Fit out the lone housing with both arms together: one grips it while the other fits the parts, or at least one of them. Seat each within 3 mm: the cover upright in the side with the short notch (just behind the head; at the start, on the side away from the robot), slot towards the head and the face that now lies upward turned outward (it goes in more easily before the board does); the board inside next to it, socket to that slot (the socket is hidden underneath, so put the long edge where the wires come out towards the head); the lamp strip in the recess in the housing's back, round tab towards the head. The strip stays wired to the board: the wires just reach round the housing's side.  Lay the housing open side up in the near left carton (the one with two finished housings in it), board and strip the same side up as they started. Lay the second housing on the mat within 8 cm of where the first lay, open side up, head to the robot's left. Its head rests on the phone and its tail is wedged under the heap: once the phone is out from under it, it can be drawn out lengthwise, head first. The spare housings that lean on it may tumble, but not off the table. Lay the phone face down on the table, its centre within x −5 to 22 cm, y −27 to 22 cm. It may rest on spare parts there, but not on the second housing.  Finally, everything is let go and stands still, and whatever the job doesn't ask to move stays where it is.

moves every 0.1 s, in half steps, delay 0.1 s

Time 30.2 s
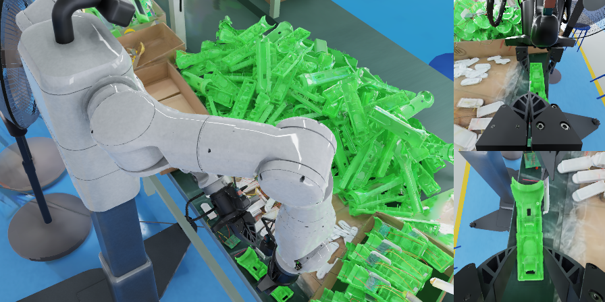C545 R530779408483597520576500565041e528639381 L520765427552566446428501431000e428712517

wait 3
L503502495
L508506491
L511506490
L510504492
L507502493
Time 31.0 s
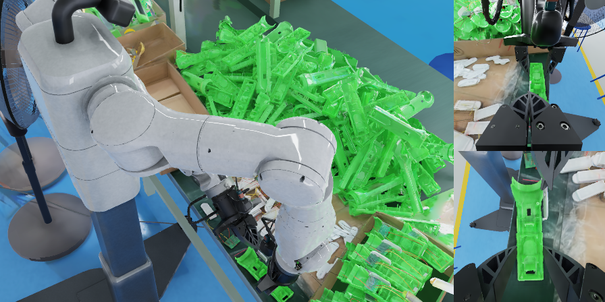C545 R530779408483597520576500565041e528639381 L521767426552567447428501431000e429712515

L505502492
L507502493
L506502494
L506502494
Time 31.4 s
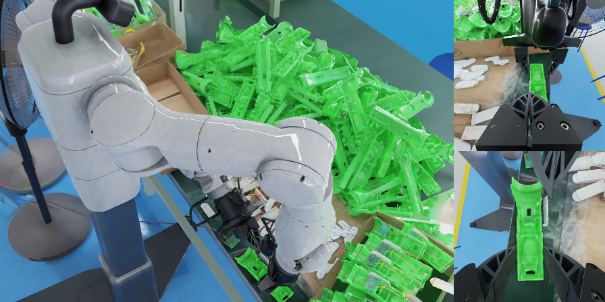C545 R530779408483597520576500565041e528639381 L522767425552567447428501431000e431712514

L504502493
L506502494
L506502494
L505502496
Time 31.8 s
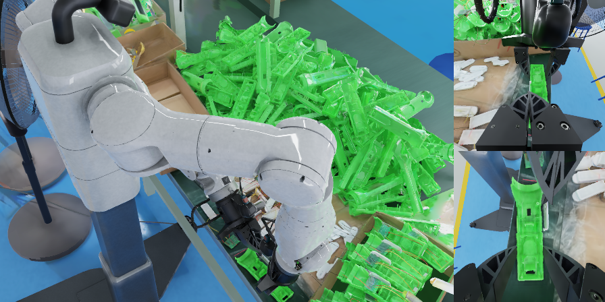C545 R530779408483597520576500565041e528639381 L523768424552567447428501431000e432712513

L503504495
L502504497
L502506497
L502506497
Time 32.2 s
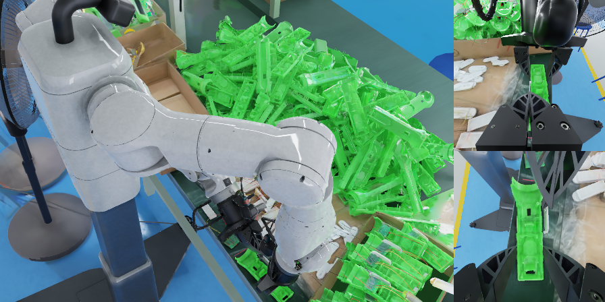C545 R530779408483597520576500565041e528639381 L524769423552567447428501431000e432712512

L500506496
L500502496
hold
hold
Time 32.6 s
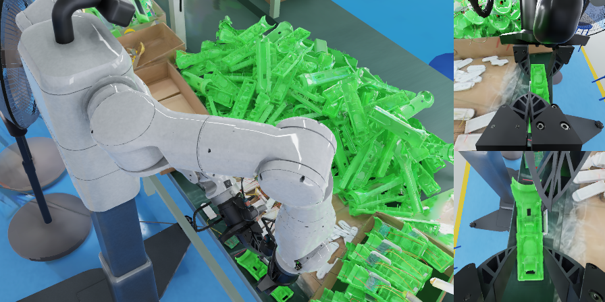C545 R530779408483597520576500565041e528639381 L524770423552567447428501431000e433712512

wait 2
L497502501
L498502503
L498506503
L498508503
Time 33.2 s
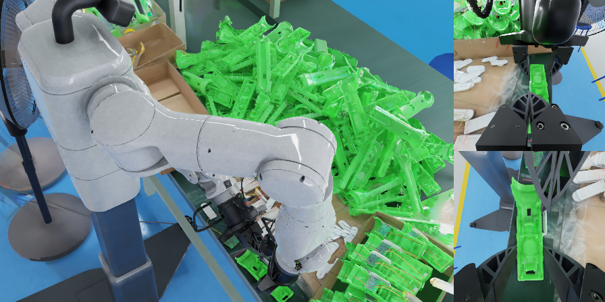C545 R530779408483597520576500565041e528639381 L524770423552566446428501431000e432712512

L498510503
L499508502
L499508502
L499508502
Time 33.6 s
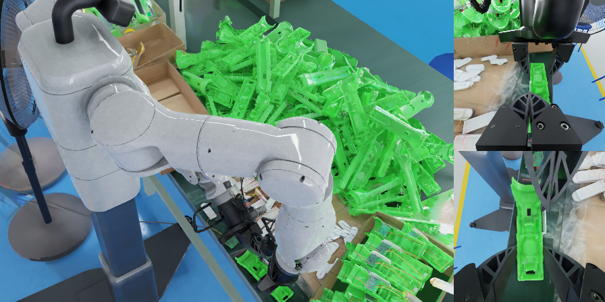C545 R530779408483597520576500565041e528639381 L524771423552566446427501431000e432712512

L499510502
L498510503
L498512503
L498510503
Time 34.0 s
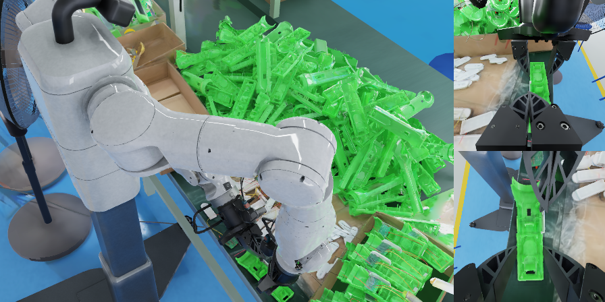C545 R530779408483597520576500564041e528639381 L524772423552566446427501431000e432712511

L498512503
L494514506502502501500
L489514510502504504500
L487516513502504504500
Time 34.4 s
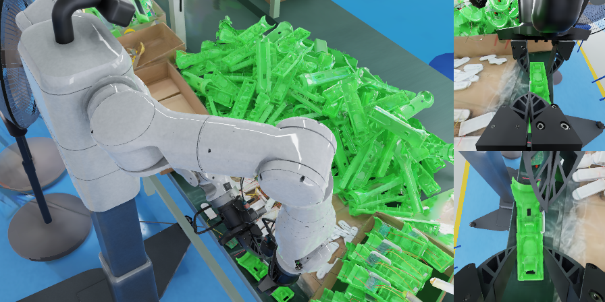C545 R530779408483597519576500564041e528639381 L524772423552566445427501432000e432712512

L490516513
L494514510
L494516510
L494518510
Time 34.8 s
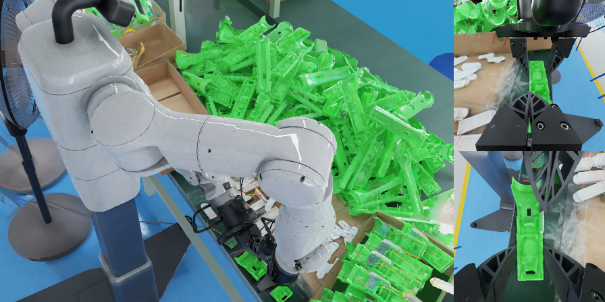C545 R530779408483596520576501565041e528639381 L523773423551566444426501433000e432712512

L493520512
L491522511502498501500
L491524511
L489526514
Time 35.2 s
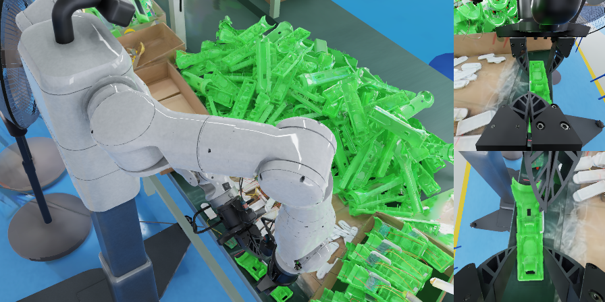C545 R530779408483597520576500565041e528639381 L524773423552564444426501433000e432712513

L484526518502500504500
L480526521
L480528521504502505500
L481532519504500505500
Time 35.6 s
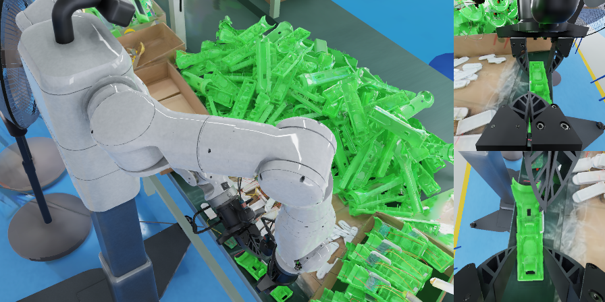C545 R530779408483596520576500565041e528639381 L523773424552563443426501433000e431712513

R502500497 L485534517504500505500
R502500497 L485538517504498505500
R502500497 L485536517506498506500
L485536517507498507500
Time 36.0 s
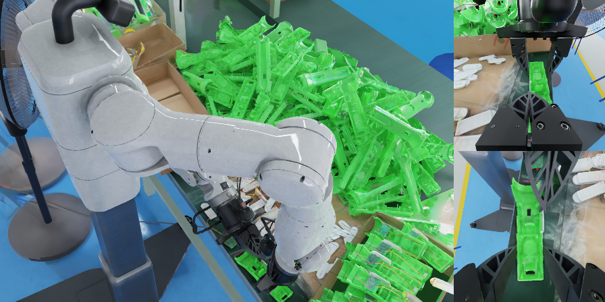C545 R530779408483596520576500565041e528639381 L523773424553562442425501433000e431712513

L485534517507500507500
L484534518507500507500
L484534518506498509500
L484534518506498509500
L484534518506498509500
L484534518506498506500
L484536518506498506500
L500500500500500500500
hold
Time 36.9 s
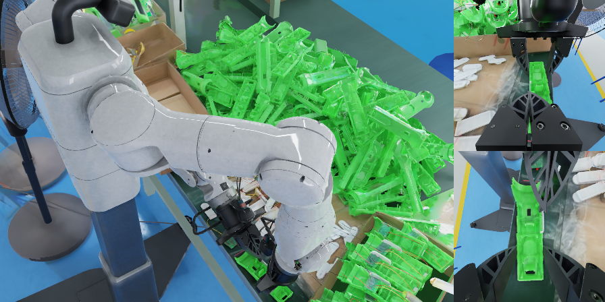C545 R530779408483597520576500565041e528639381 L524773423553561442426501433000e431712513

L499502502
hold
L499504502
L499502502500500500514
L499502502500500500512
L498502503500500500509
hold
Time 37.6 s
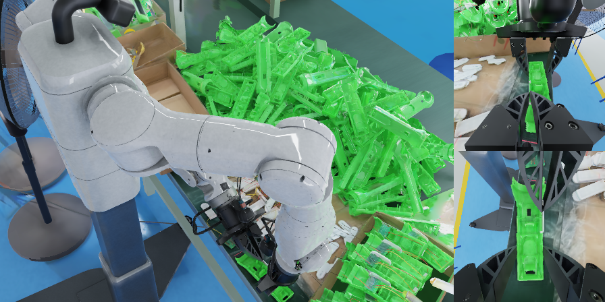C545 R530779408483597520576500565041e528639381 L524773423553562442426501433011e431712513

hold
hold
L500486500
L498476499
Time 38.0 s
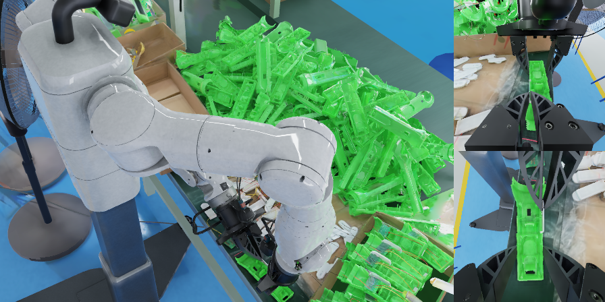C545 R530779408483597520576500565041e528639381 L523774424553562442426501433011e431712514

L495478504498500499518
L493488507498500499518
L489496510498500499510
L492496505
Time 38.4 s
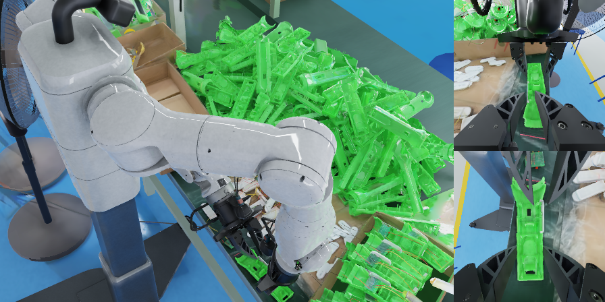C545 R530779408483597520576500565041e528639381 L522771424553561441425501434028e429712515

L492498505498500499520
L491496504498500499520
L490498505500500500512
L491500504
